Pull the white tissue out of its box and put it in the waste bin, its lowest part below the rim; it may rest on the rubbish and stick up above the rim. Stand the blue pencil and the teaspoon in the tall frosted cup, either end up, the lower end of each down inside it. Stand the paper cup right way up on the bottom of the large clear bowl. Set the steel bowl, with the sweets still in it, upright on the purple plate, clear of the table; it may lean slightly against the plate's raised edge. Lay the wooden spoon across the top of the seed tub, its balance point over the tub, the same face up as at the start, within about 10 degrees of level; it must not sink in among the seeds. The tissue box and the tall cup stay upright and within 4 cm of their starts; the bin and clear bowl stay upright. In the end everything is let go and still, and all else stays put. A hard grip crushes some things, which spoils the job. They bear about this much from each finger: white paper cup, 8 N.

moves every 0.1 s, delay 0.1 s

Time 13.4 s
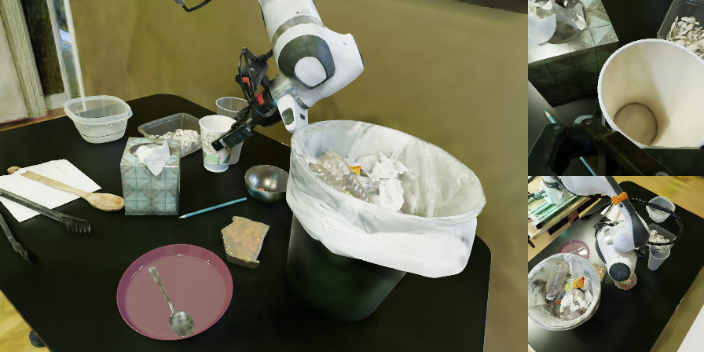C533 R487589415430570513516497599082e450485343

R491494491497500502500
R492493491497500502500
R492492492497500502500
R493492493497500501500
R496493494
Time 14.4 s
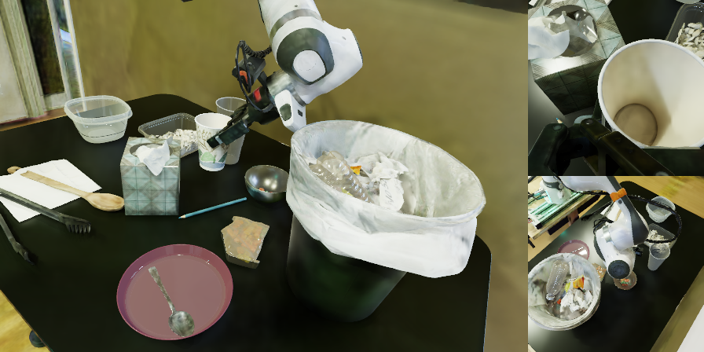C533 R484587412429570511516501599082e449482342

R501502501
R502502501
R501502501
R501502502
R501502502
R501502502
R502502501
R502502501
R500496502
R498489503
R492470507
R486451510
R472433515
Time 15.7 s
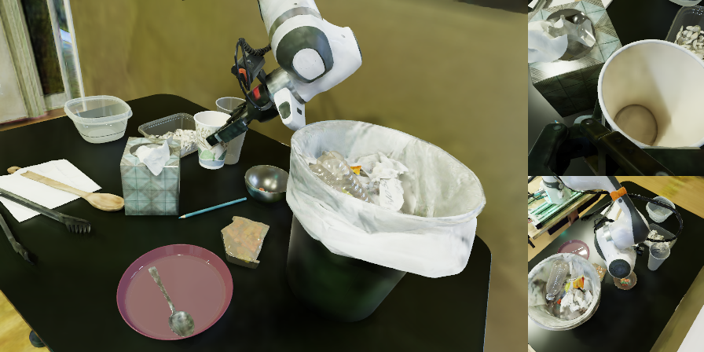C533 R484585414429569511516500599082e448481341

R460424519
R444428524501500500500
R433436528
R424451531
R421464533
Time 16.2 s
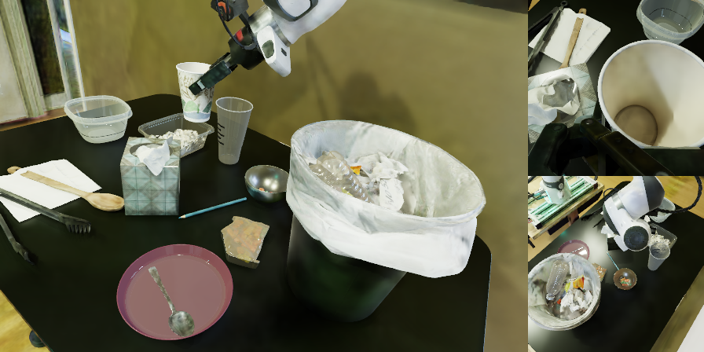C533 R466559425429570510513500599082e438467340

R420479536
R420488537502503500500
R421495538502503500500
R423498538502503500500
R425503538502504500500
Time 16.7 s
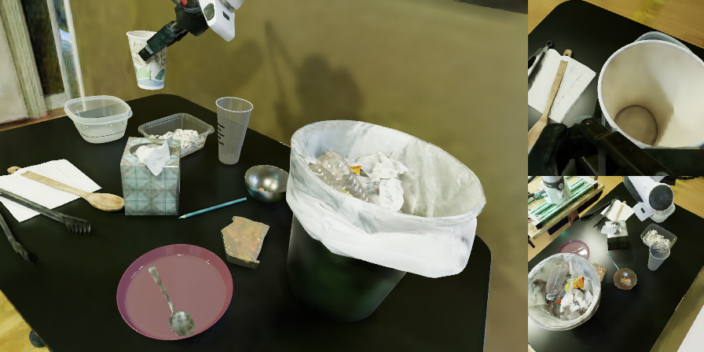C533 R436554441429570509512499599082e426458342

R426507539502504500500
R428515538502504500500
R431522538502504500500
R438537535502504501500
R445550533502503501500
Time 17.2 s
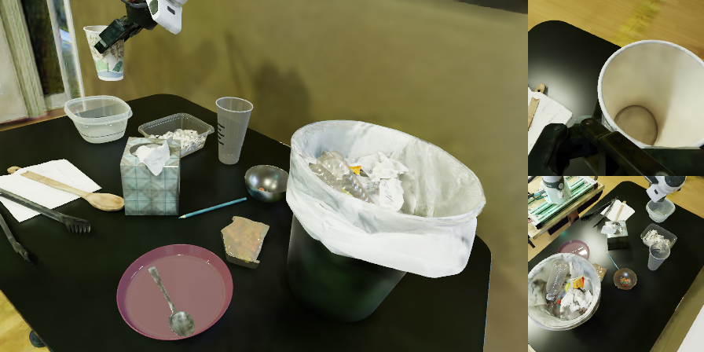C533 R407560455430570510513498599082e418459348

R462563526501503502500
R475571521501503502500
R490571515501503502500
R498568513503503502500
R503561512503502502500
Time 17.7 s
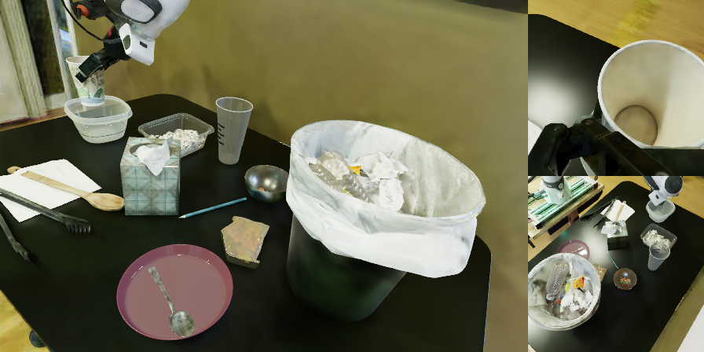C533 R396583459430571510514500599082e418467357

R503556513504502502500
R503544513504501502500
R502536513504501501500
R502526512504501501500
R502520512503501501500
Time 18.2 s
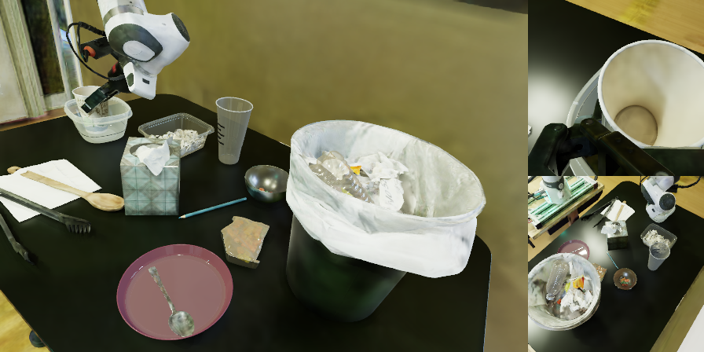C533 R396603459429570510514500599082e422478363

R501512511503501500500
R501507511503501500500
R501504509503501500500
R501503508503501500500
R501503508503501500500
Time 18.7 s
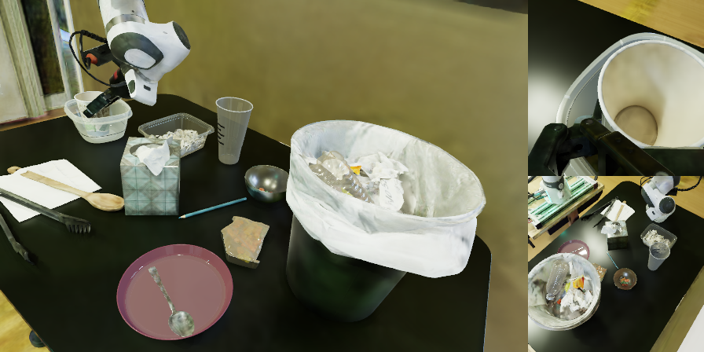C533 R396605460429570511514499599082e422481365

R501503507503501500500
R501504506
R502504503
R502503502
R502501501
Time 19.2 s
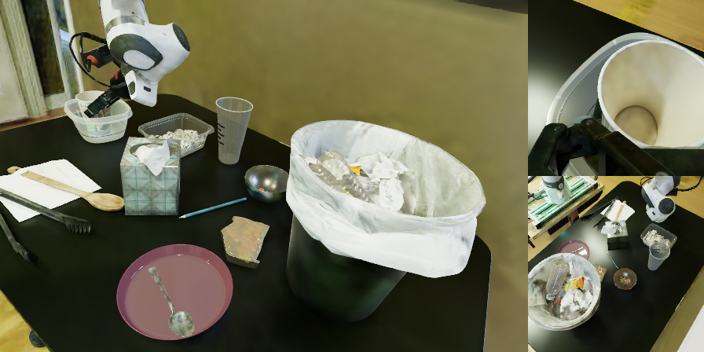C533 R396606462429569513515497599082e422481365

hold
hold
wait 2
R499500499500500500506
R499500499500500500506
hold
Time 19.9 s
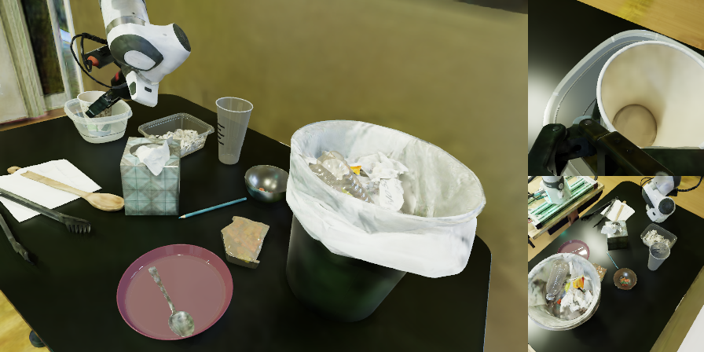C533 R396606462429569513515497599088e421482365

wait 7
R505495498
R509491497
R517483495
R524474494
R528467492
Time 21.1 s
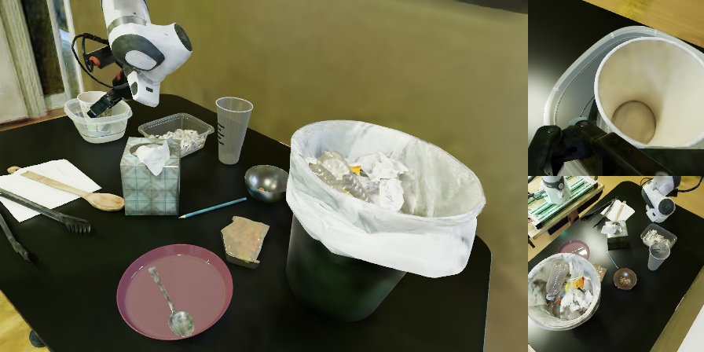C533 R399605462430570514516496599088e422481364

R529463490
R532460486498499499460
R534460482497499497460
R538458466495499490460
R540456450492501484464
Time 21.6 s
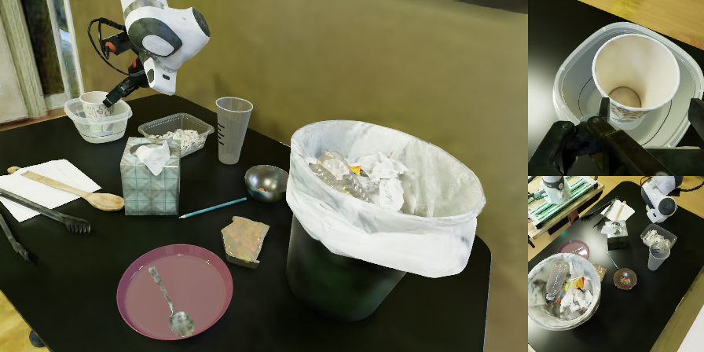C533 R412594461432572517518494598064e422473359

R533460429490502480474
R526464414489503478484
R515474403490504476494
R506482397490505476500
R497493395491505476500
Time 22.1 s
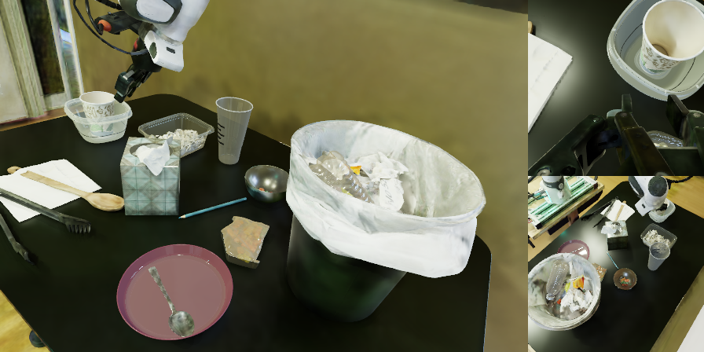C533 R424584438452587512520498598038e414455345

R491499395491505476500
R484511401491505475500
R478520408492505474500
R472530424493504475500
R468536439494504477500
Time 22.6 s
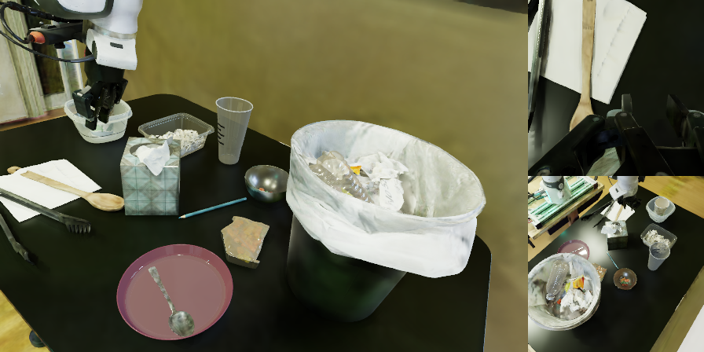C533 R419591405480598504526501597038e402443330

R471533459496503481500
R476529475497503486500
R485520488499502491500
R493514496499502494500
R499508500500502496500
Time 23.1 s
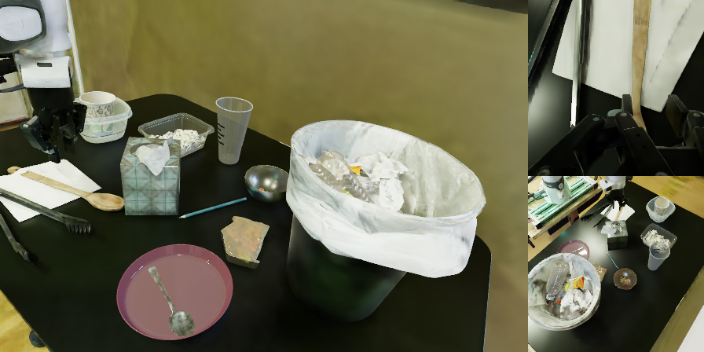C533 R409602393498600500528501596038e397442330

R502504502
R502502503
R502501503
R501501503
R500501502
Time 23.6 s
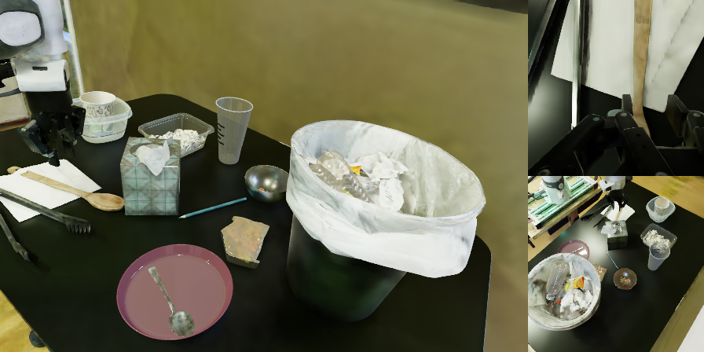C533 R410603393500600500529500596038e397442332

R500501502
hold
hold
hold
hold
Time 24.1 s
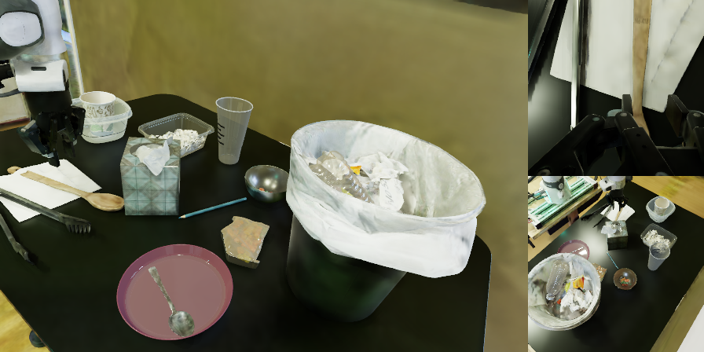C533 R410603393500600500529500596038e397443332

hold
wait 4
R500506499
R499511499
R499526499
R499539500
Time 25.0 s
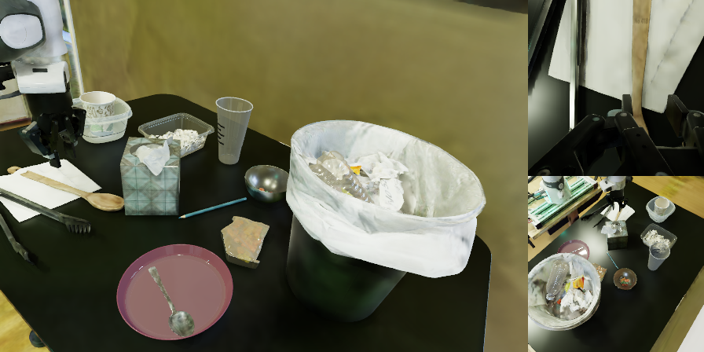C533 R410605393500600500529500596038e398445336

R499543500
R499543501
R500535502
R501527503
R501518503
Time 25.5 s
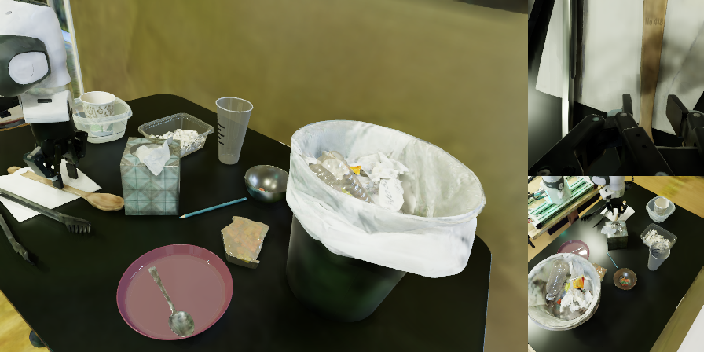C533 R409619392500600500529500596038e400452347

R501512503
R500506502
R500502502
hold
hold
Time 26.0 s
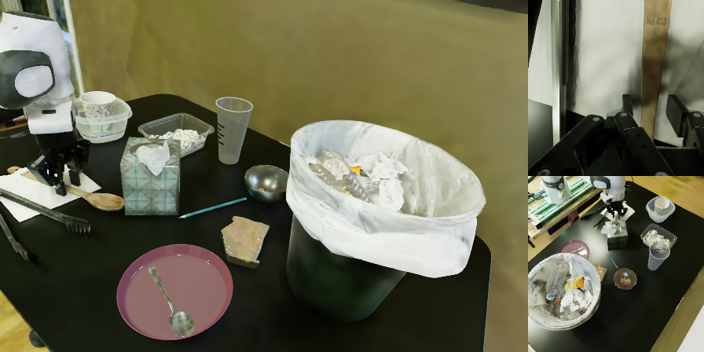C533 R410622393500600500529500596038e401455351

hold
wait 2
R499499500500500500462
R499499499500500500462
R500499499500500500466
R500499499500500500476
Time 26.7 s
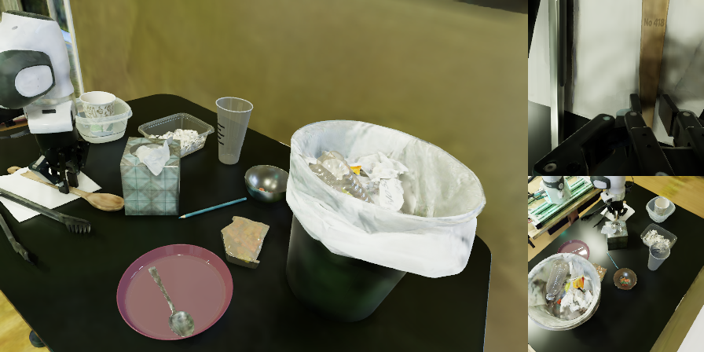C533 R410622393500600500529500596016e401455351

R500499499500500500484
R500499499500500500484
R500499499500500500484
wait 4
R497492498
R494486497
R488464500500501500490
R483444502499503500490
R482422511499505501490
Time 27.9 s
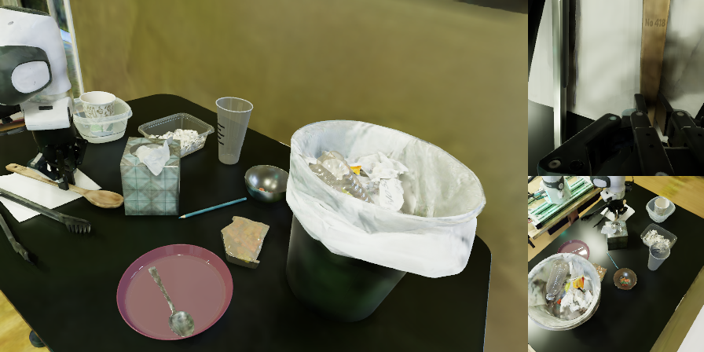C533 R408617394500600500530499595016e399451345

R484408518499508501490
R489402527500510501490
R494403534500512501490
R504414545499513502490
R511425554499513502490
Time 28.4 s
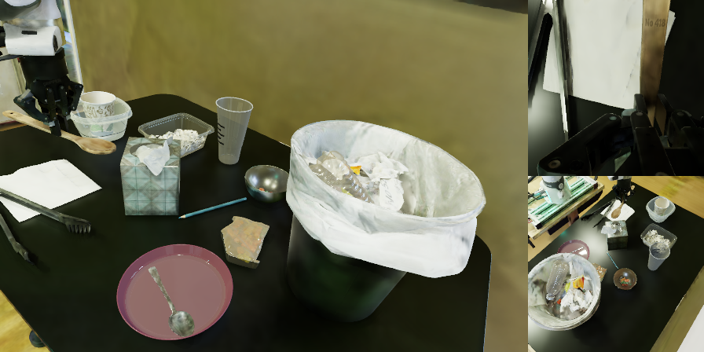C533 R406585405502600501540498591016e393440325

R523445564498513503490
R533462570498513503490
R544482575497513504490
R549498579496512504490
R553515580496512504490
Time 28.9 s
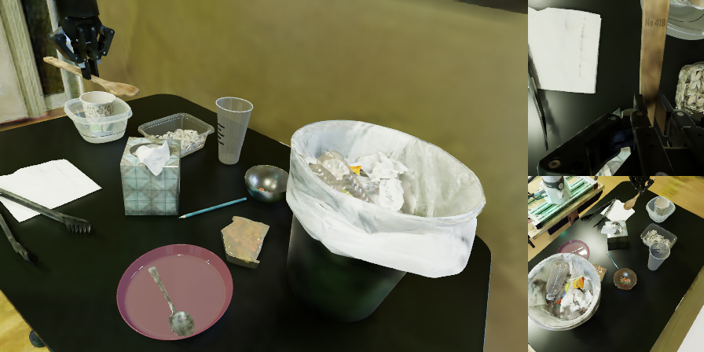C533 R420565428503600503554496584016e395441327

R555525580496512504490
R556538573497512505490
R557547567497512505490
R556560551498512505490
R553570538498512505490
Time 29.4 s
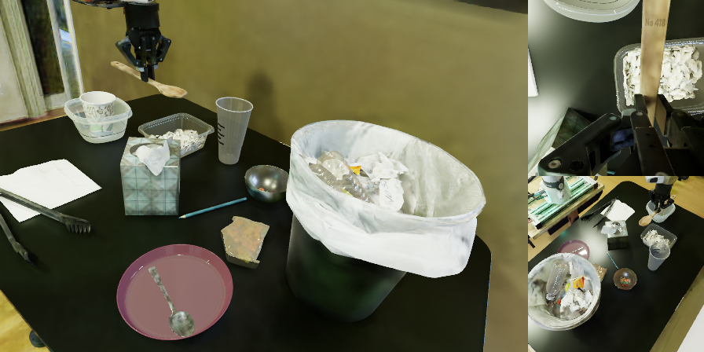C533 R441574449504600501565496576016e403453347

R539572524498509505490
R526570518500507505490
R510557516501504505490
R500545515502502504490
R495531514502501504490
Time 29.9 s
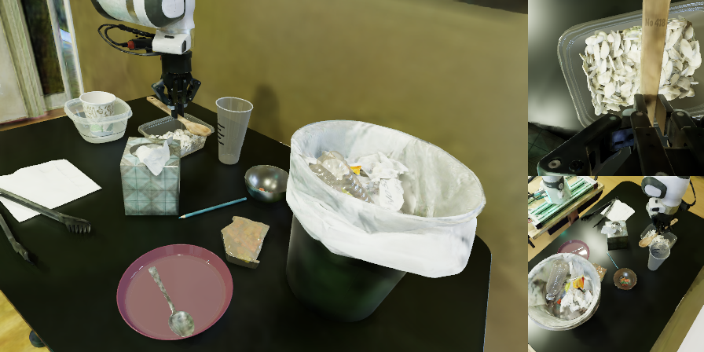C533 R456598453503600498572499569016e412469362

R493523513502501504490
R493514512502501504490
R492509511502501504490
R492506511502501504490
R492505510502501504490
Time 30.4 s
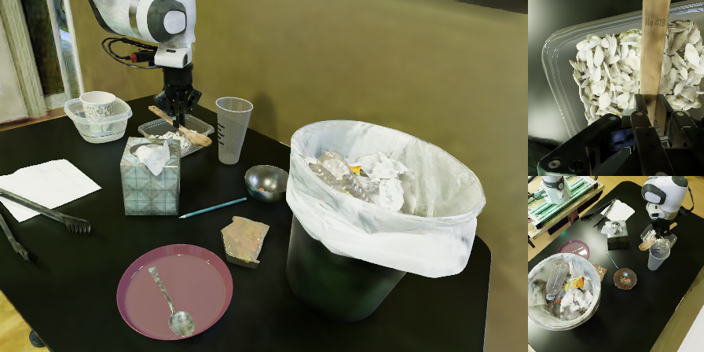C533 R457604454503600498572499569016e413474365

R492505509502501504490
R491506508502501504490
R492506507502500504490
R495505505501499503490
R498503503
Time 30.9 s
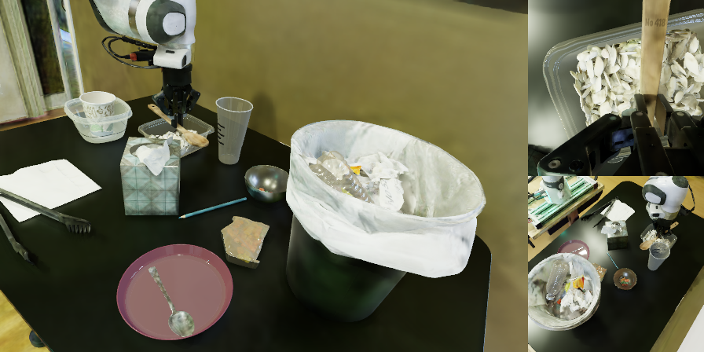C533 R455605456501600499573500568016e413475365

hold
hold
hold
hold
hold
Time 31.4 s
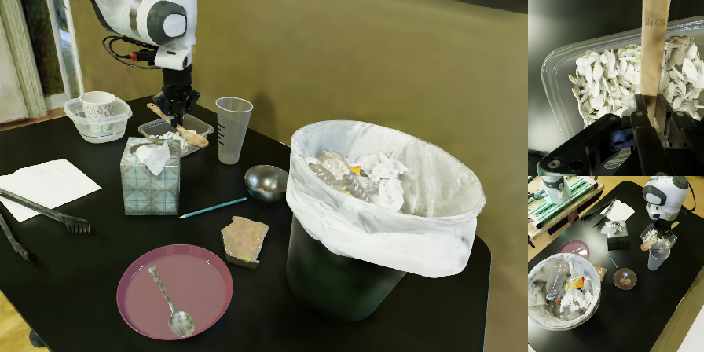C533 R455605457499600500573500569016e413476365

hold
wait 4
R500500498499500500522
R500500498499500500522
R500500498499500500522
R500499500500500500513
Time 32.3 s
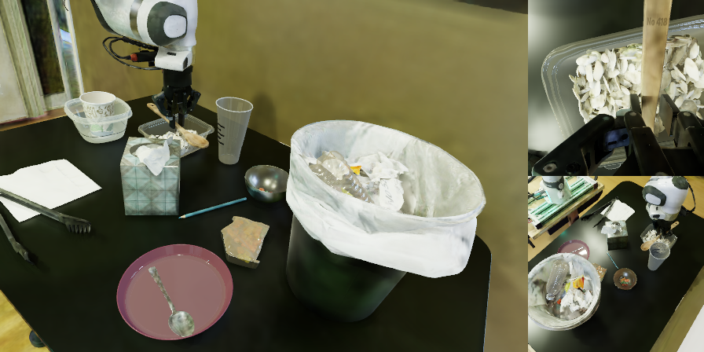C533 R455606456499600500573501569030e414476365

R500496501
R501495501
R501496501
R500496501
R500497500
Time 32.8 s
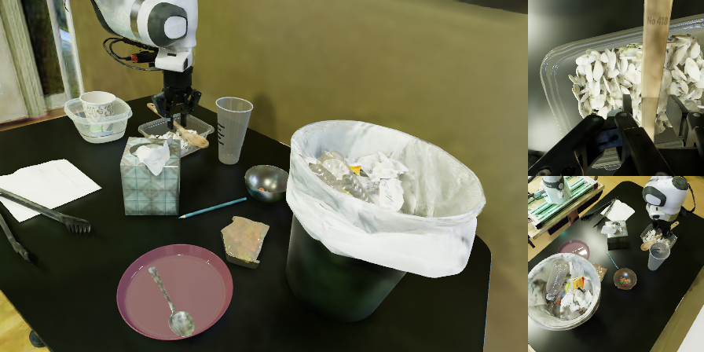C533 R455606456499600500573501569038e414476365

R500497499
R499498499
R499498498
R499491498
R499484498
R499466495500496500526
R500451492500493500526
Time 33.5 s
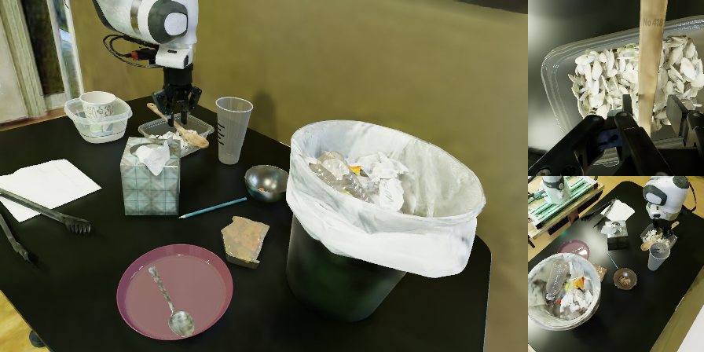C533 R455603457499600500572501569040e413474364

R501441478500483499522
R501437463499475499513
R502444444499469499500
R501453431499466499500
R500465421499465499500
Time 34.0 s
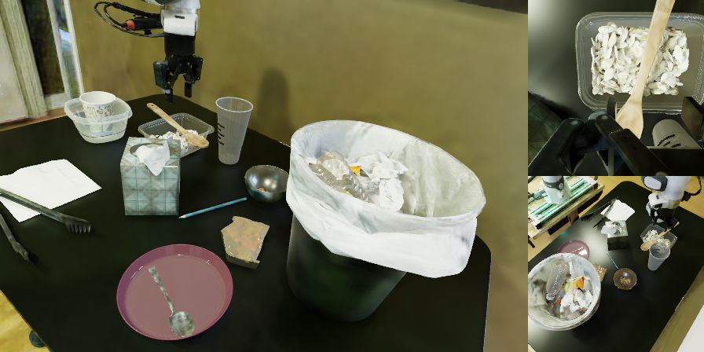C533 R457583450499600500552500585064e412462354

R499473415499465499500
R499480413500465499500
R500483414501465499500
R501486415503466498500
R502488417503467497500
